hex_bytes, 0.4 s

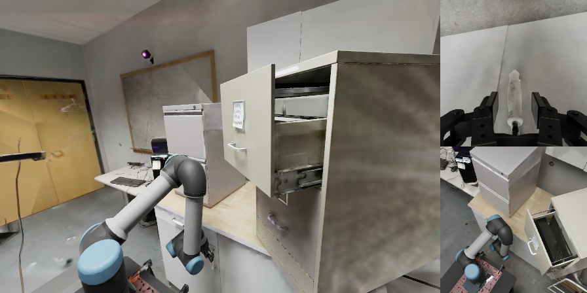R -116 873 869, 23 95 22, -70 0 71, 36. Camera 669, -1 23 97, 100 6 0

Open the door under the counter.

7D87FA84C800800800927
